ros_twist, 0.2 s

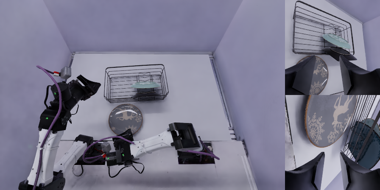R 67 71 102, 74 22 -64, 61 18 77, 28. L 232 225 329, 90 -28 -34, 0 -77 64, 45. Camera -177 -7 962, 49 0 -87, 0 -100 0

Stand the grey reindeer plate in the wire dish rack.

right_twist: {linear: {x: -0.048, y: -0.016, z: -0.111}, angular: {x: -0.03, y: -0.09, z: 0.00}}
right_gripper: {position: 0.029}
left_twist: {linear: {x: 0.000, y: 0.000, z: 0.000}, angular: {x: 0.00, y: 0.00, z: 0.00}}
left_gripper: {position: 0.044}
